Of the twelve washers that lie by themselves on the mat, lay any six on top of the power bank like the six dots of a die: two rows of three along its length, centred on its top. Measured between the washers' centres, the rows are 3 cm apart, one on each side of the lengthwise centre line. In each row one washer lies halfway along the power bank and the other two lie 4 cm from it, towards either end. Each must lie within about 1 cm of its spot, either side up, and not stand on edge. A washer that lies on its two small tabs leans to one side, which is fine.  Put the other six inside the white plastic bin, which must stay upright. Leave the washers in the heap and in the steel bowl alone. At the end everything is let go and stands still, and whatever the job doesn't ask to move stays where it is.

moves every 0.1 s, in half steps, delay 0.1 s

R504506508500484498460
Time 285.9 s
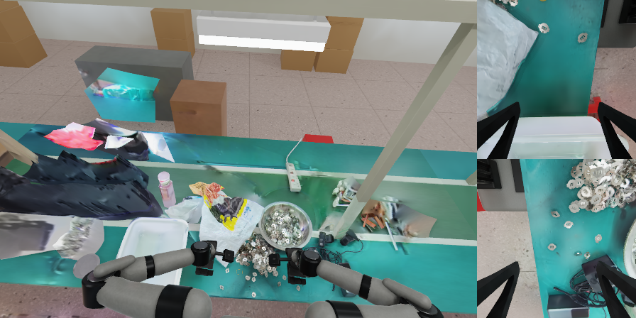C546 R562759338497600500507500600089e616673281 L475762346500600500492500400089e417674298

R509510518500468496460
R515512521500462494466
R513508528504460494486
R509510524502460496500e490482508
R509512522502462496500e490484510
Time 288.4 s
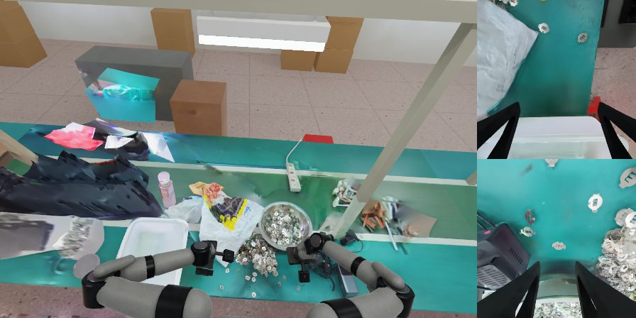C546 R573781359500599514400501493040e610681295 L475762346500600500492500400089e417674298

R494512508
R496508512
R498506512
R498506512
R498506512
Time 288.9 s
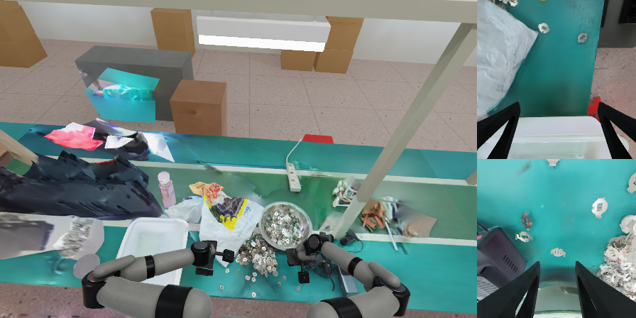C546 R573785358499599513400500491040e610684296 L475762346500600500492500400089e417674298

R499506514
R497500514
R497496514
R498494512
R498494512
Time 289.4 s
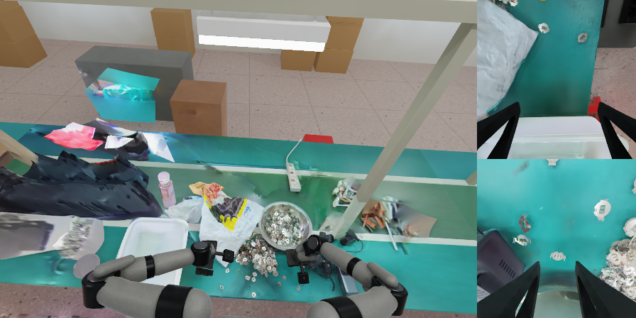C546 R573787359499599513400500491040e609685296 L475762346500600500492500400089e417674298

R498494512
R498494512
R498496508
R500496506
R500498504
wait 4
R500510504516500501500
R500520506532500503500
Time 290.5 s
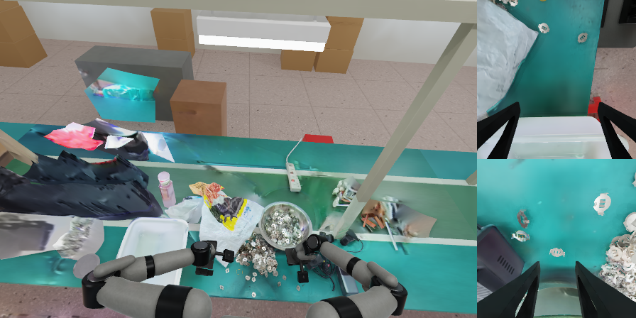C546 R573786362499598518400500491040e609686296 L475762346500600500492500400089e417674298

R500534490518500501500
R509544484
R506530500
R496520504
R494510502500498502469
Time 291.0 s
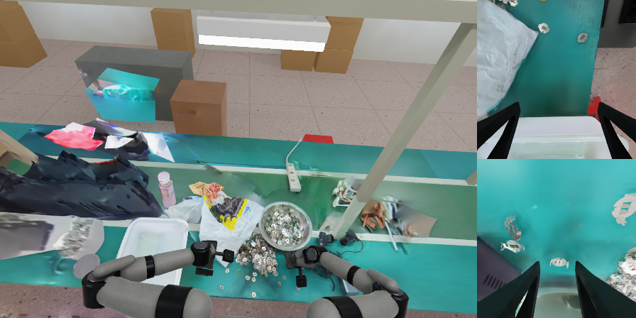C546 R573793362498596528400501492040e611689294 L475762346500600500492500400089e417674298

R500506500500500500469
R500504496498500500482
R500502496498500500491
R500502496498500500491
R500502498500500500491
R501460486
R503420472
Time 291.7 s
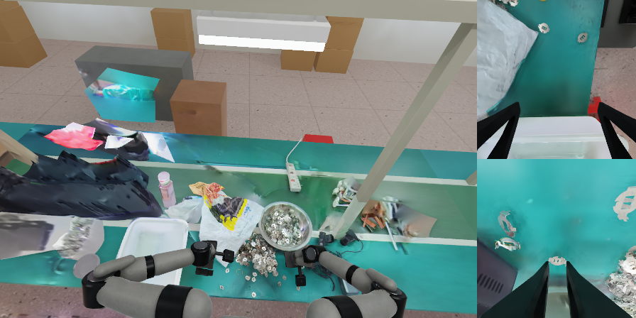C546 R572793362497596529400500491020e611688293 L475762346500600500492500400089e417674298

R525394465
R555392466
R545438472
R518482487
R496504492
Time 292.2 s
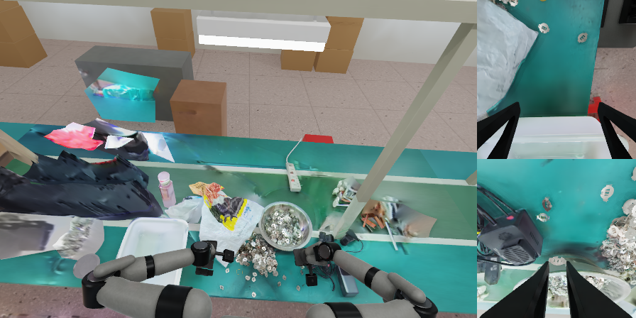C546 R578772357499595531400502492020e615673284 L475762346500600500492500400089e417674298

R492504492
R494504492
R496504492
R496504492
R498502494
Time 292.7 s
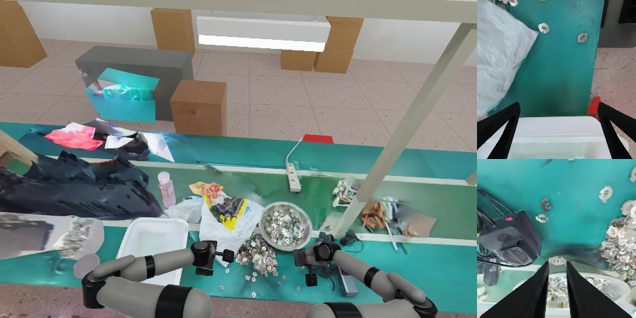C546 R578773357499595530400501492020e615673284 L475762346500600500492500400089e417674298

hold
hold
hold
R524492497496516500490 L510506502500508500460
R546484494492530500490 L518514503500516500460
R564480500492536496490 L524518505500520500466
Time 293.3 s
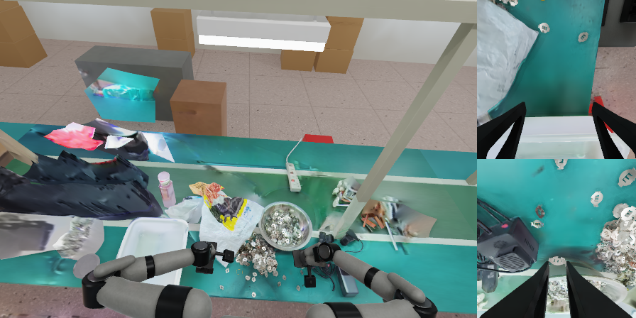C546 R577773354497596526400497497019e615673284 L476762346500600501490501401065e417674298

R576478505496538494490 L526518507500518500486
R570480505496538496490 L524516507500518500500e517496521
R570486501494538498490 L524516505500520500500e519494521
R572486503496538498490 L525512513502520500500
R570486503496538498490 L528514511502520498500
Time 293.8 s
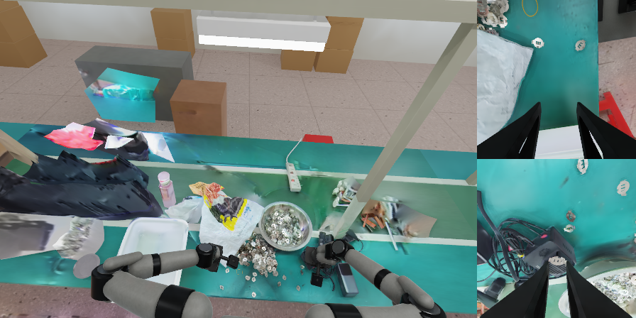C546 R592771353504598517404499528013e616670280 L481767347499600500474500404041e420675302

R570488501494538498500 L524516509500520500500
R572490503496538500500 L522520503498520500500
R570492499496536500500 L524520505500520500500
R500500500500500500500 L500500500500500500500
R500500500500500500500 L500500500500500500500
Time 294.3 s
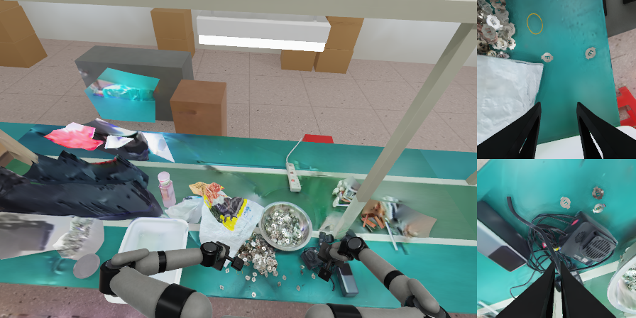C546 R606769352506599511416499554006e616668278 L487770349500600501459501409041e422678306

hold
R514498501
R508498504
R506498504
R506498504
R504498502
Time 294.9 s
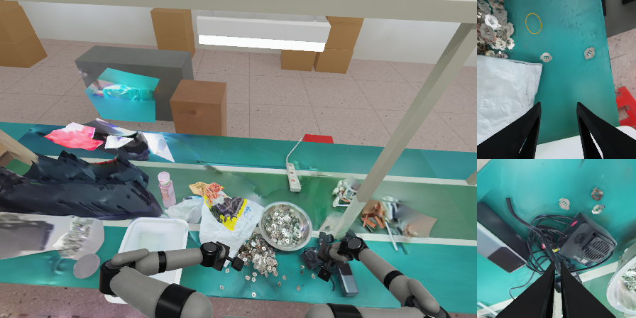C546 R605769352505599511416498554006e616668278 L486771349500600501460501409041e422678306

hold
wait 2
L516512503500512500500
L530524505500524500500
L536530503498530500500
L536534501496530500500
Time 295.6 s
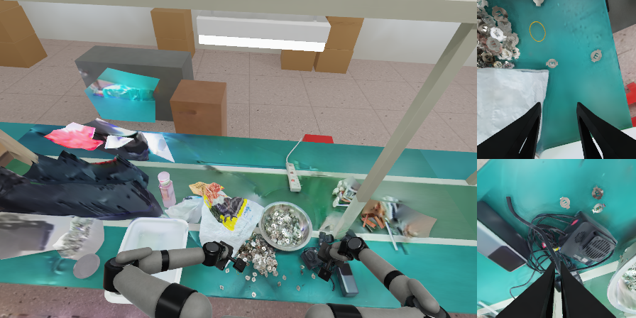C546 R605769353505599511416498554006e616668278 L490773351501600502449502414041e424680308

L528534503498528500500
L522534499498524500500
L512530496498516502500
L504526498498508502500
L502522496
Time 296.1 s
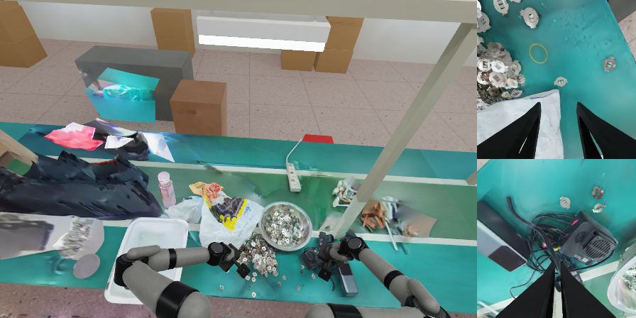C546 R605769353506599511416499554006e616668278 L496780352501600502433502426041e428684313

L498520496
L498518498
L498516498
L500516498
L500516498
